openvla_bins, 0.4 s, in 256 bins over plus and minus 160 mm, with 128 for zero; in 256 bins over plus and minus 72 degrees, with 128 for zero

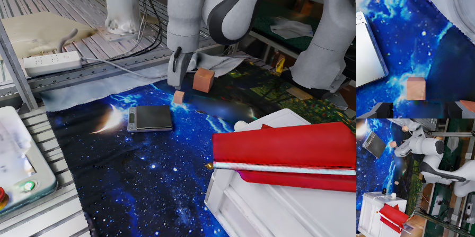R 8 -122 693, -4 73 68, 23 -66 72, 52. Camera 453, 6 -74 -66

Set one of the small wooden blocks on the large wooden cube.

128 128 128 128 128 128 172
